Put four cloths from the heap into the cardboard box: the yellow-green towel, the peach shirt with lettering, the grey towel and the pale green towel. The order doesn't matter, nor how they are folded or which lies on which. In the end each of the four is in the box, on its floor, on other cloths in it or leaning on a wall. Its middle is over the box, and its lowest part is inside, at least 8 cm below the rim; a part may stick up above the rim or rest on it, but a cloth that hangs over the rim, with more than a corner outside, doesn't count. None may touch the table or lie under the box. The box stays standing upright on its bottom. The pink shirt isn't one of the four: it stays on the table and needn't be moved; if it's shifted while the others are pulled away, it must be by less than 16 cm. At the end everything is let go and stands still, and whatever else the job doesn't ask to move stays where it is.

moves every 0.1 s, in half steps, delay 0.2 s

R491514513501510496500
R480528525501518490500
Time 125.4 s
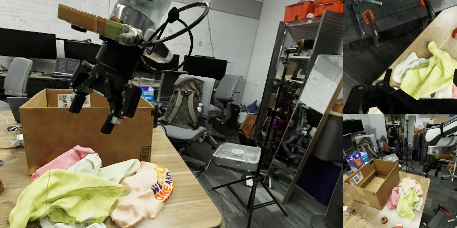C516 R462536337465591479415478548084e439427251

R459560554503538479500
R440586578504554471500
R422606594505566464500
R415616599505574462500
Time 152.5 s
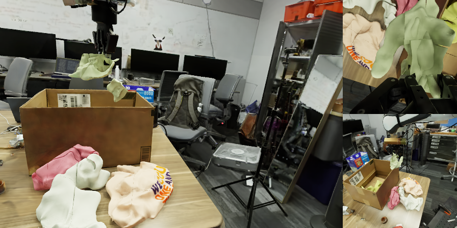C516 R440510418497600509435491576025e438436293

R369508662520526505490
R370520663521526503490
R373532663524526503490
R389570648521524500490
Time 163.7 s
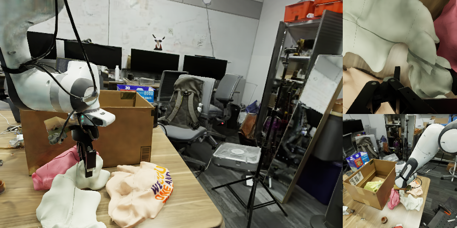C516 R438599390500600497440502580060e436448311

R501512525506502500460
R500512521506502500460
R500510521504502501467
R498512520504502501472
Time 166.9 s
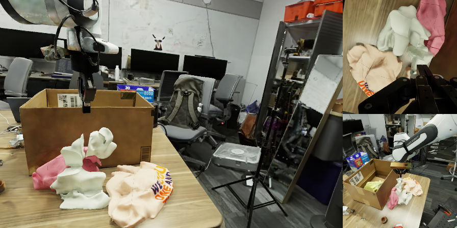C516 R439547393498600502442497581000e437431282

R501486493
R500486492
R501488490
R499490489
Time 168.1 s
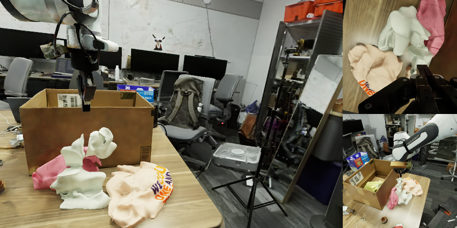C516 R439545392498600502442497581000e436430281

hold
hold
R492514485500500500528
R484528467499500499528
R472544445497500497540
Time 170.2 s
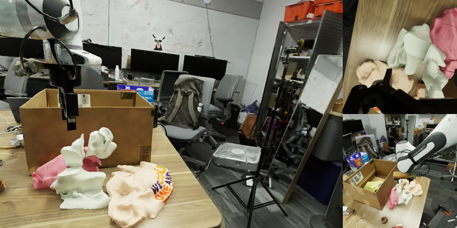C516 R432555379500600500442500582084e435429276

hold
hold
R505518491506500508500
R511536483515500516500
R517560469522498526500
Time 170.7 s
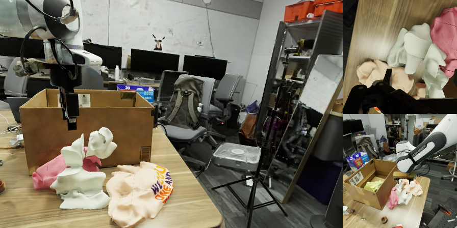C516 R433555379500600501442500582084e436429276

R522574458527498533500
R525580455530498535500
R522574461530498533500
R519558474524496524500
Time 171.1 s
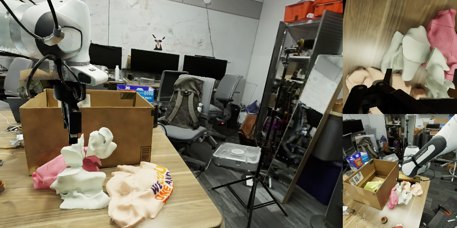C516 R435566374483597515445478581084e437429276

R512566487521496519500
R506578497519496518500
R495598512513496509500
R486616525507496504500
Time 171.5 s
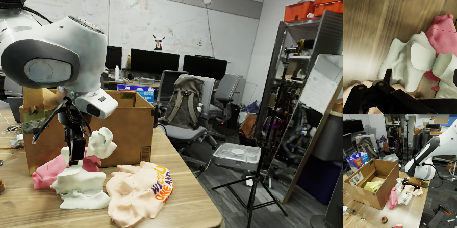C516 R436573370472593525449464578084e437430280

R476620541
R470622551
R473612554
R478600551
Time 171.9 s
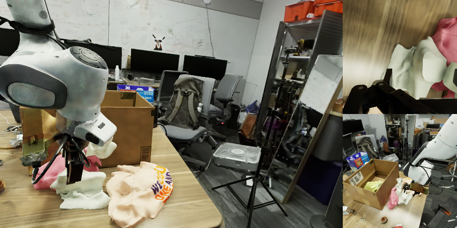C516 R433587370469591527449461577084e436435292

R485582546
R488568543
R495546536504500498460
R498528528504500498460
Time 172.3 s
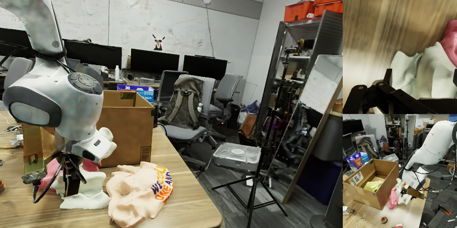C516 R430599374469592526449461577084e435442304

R501516523504500498460
R501508520504500498460
R501506520504500498460
R501506517504500498460
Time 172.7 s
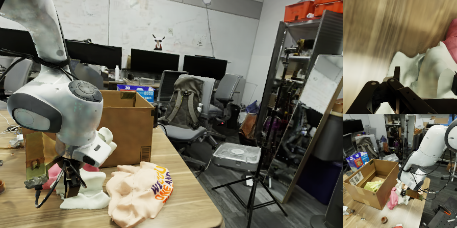C516 R430601375469592526449461577054e435445307

R499506516504500498460
R499506516504500498464
R499508513503498500473
R499508510501498499482
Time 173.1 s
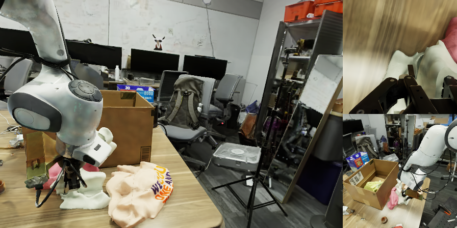C516 R430601376470591527449461576017e435445308

R500508506500500500491
R500506503
hold
hold
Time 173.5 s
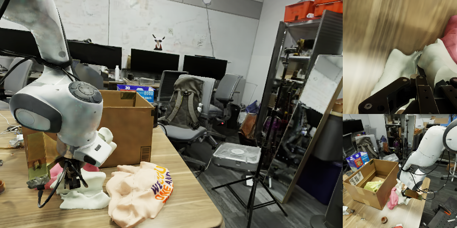C516 R429602377470591527448460576000e434446309

hold
R501496499
R501496499
R501496499
R501496499
R501496499
R501496499
R501496499
R501496499
R501496499
R500496497
R499496499
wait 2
R498500496
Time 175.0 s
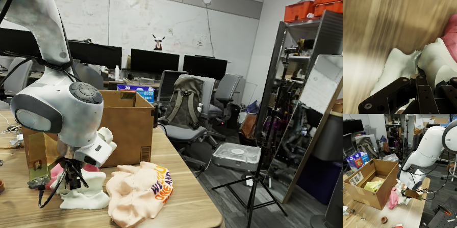C516 R430602378470591528448460576000e435446309

R498500496
R498500496
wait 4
R505480494500500500515
R514458488500500500515
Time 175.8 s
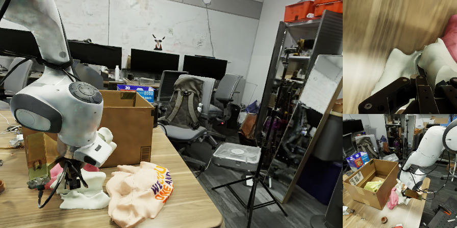C516 R430602377470591528448460576001e435445308

R523428478500500500537
R528404472500500500528
R527386468500500503540
R521376468499500504537
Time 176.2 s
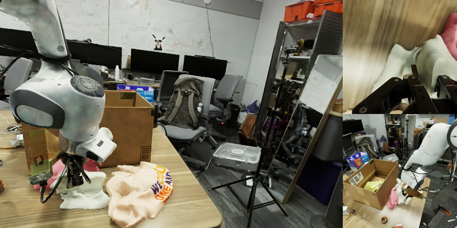C516 R433596376472592527447461576026e435441302

R514370472494500500536
R509368476490502496527
R501366487484502491523
R495366493482502487515
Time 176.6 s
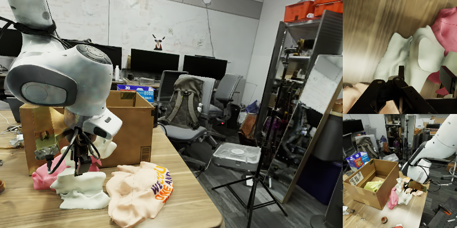C516 R439576374475594525445465576064e437432284

R497368506479502484512
R502372515478504483506
R508390545476504478508
R511406575472504474500
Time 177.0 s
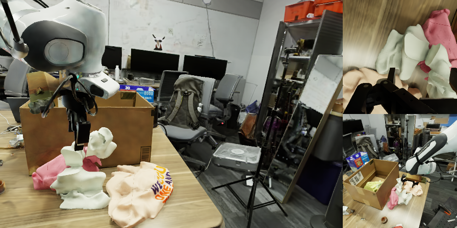C516 R437558375482597518443475578080e437428271

R507444599472504474500
R504476614473504476500
R504508606476504481500
R504528590480502487500
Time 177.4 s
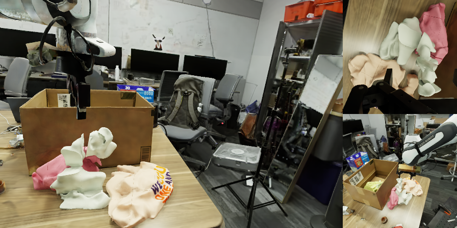C516 R437543384494599509441489580083e437428271

R504530564484502491500
R503524541488502495500
R503514524491502498500
R502506515491500498500
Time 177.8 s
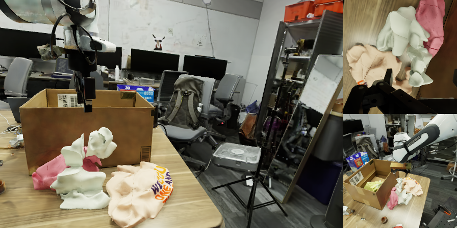C516 R438546393499600503442497581083e436430281

R502504510493500499500
R502504510494500497500
R502508510
R500508508
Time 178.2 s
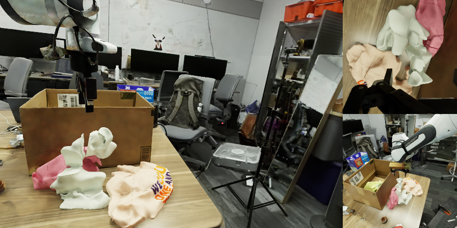C516 R438546394500600501442499581083e436432284

R500506506
hold
hold
R501498496
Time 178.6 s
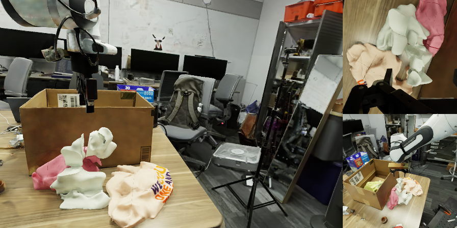C516 R438547396500600500442500581083e436432286

R501498496
R501498496
R501498496
R500498494
R498498496
R498498496
R498498496
R501498496
R501498496
R501498496
R501500496
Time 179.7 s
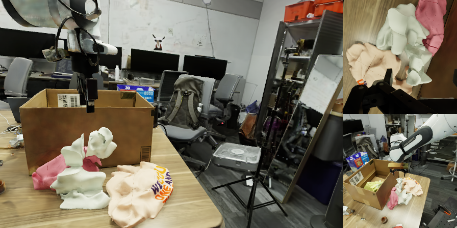C516 R438547396500600500442500581083e436432286

hold
hold
hold
hold
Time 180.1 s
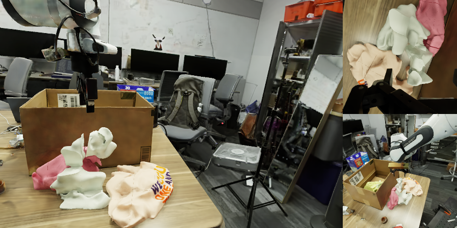C516 R438547395500600500442500582083e436432286

hold
R505520507
R510538512
R519574523
R527606536
R530632541
R529644543
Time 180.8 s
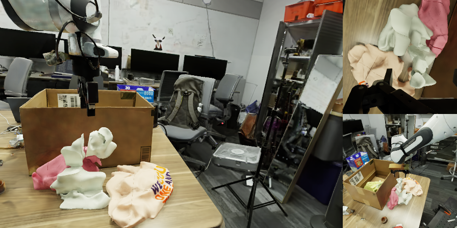C516 R440553395500600499443501582083e437434289

R523640537
R514630532
R508610529
R505594527
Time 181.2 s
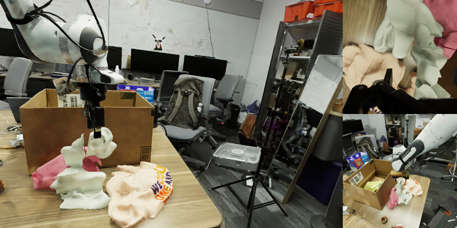C516 R443572397500600499443501582083e438439299

R505574527
R505560527
R505538527503496503460
R507524525503496503460
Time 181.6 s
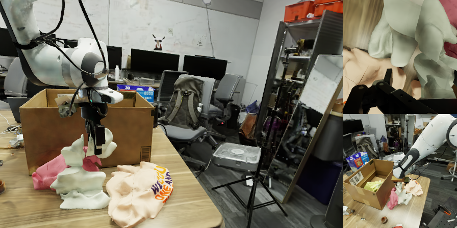C516 R443584397500600498443502582082e438444306

R505514524503498503460
R504510522503498503460
R502510521503498503460
R502510518501498501460
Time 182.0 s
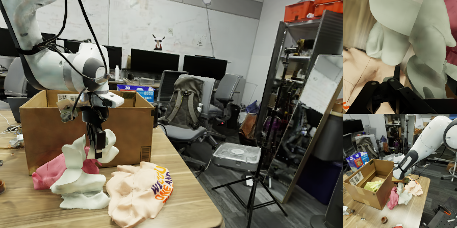C516 R443585398501600499443501582054e438445308

R501510517501498501460
R501508514501498501464
R499506510501500501473
R500504508501500501482
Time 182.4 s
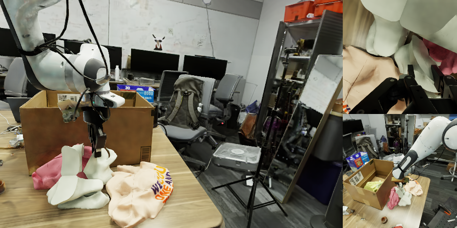C516 R444586399500600499442501581017e438446309

R499502507501500501491
R500502506
hold
hold
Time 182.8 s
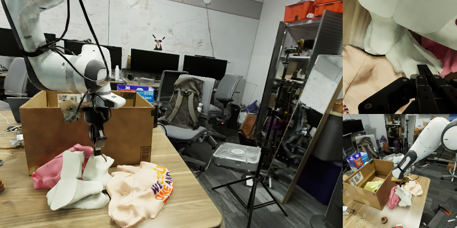C516 R444586400499600499442500581000e438446309

hold
hold
hold
hold
hold
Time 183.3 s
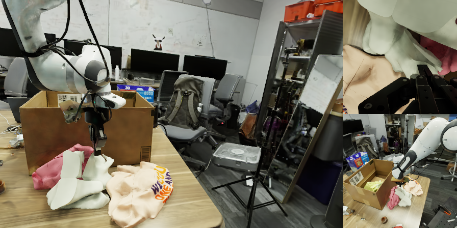C516 R444586401499600499442500581000e438447309

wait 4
R499476499500500500522
R499452499501500499522
R497416489501500499540
R495384473499500499540
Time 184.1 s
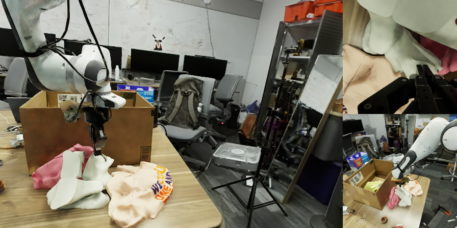C516 R444584402500600501442499581015e438445307

R491374451496500499540
R487374434496502499540
R488398430496502499540
R493424431496502499539
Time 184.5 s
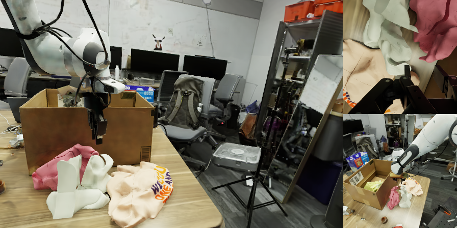C516 R442570402500600502441498581044e437441301

R497456443494502497530
R501478455494504497522
R503490464494504497513
R503496470494504497505
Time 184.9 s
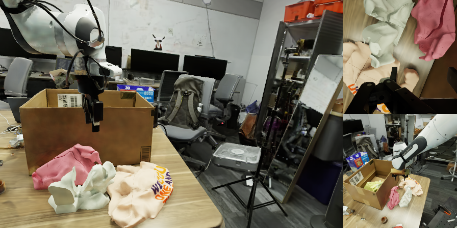C516 R441561397499600503441497580079e437435293

R503494473494504497500
R502492474494504497500
R503492479496502496500
R504492484
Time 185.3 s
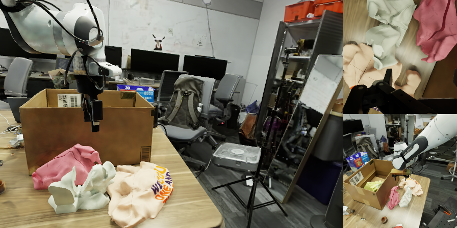C516 R441562395499600501441498581084e437435292

R504494490
R503498494
hold
hold
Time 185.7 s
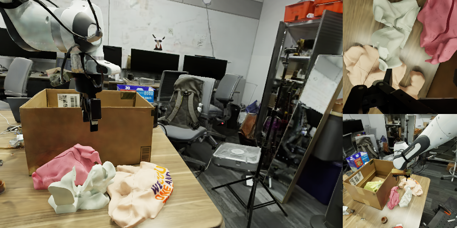C516 R441560393500600500442500581084e437434290

R500502503
R500502506
R499502504
R499502504
R499502504
R500502506
R502502504
R502502504
R502502504
R502502504
R502502504
R502502504
R502502504
R514518491500502500500
R529534477500504500500
R545562460500506503500
